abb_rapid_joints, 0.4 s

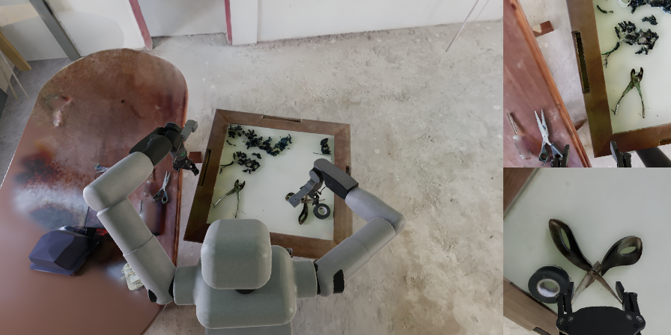R joints 78 58 -103 -87 -6 -4 67, 414 -310 46, 0 -1 -100, 83 56 -1, 69. L joints -129 27 148 -80 -148 65 11, 477 236 241, 0 -1 -100, -32 -95 1, 69. Camera -99 -10 1314, 48 -2 -88, -5 -100 0
T_ROB_R: MoveAbsJ [78.0,57.9,-102.9,-86.6,-6.0,-4.0,67.1], vmax, fine, tool0;
T_ROB_R: g_MoveTo 69.3;
T_ROB_L: MoveAbsJ [-129.1,26.9,148.4,-79.8,-148.4,65.0,11.3], vmax, fine, tool0;
T_ROB_L: g_MoveTo 69.4;

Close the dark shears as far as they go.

T_ROB_R: g_MoveTo 70.4;
T_ROB_L: MoveAbsJ [-123.3,24.4,144.1,-77.6,-147.2,63.7,14.4], vmax, fine, tool0;
T_ROB_L: g_MoveTo 69.9;
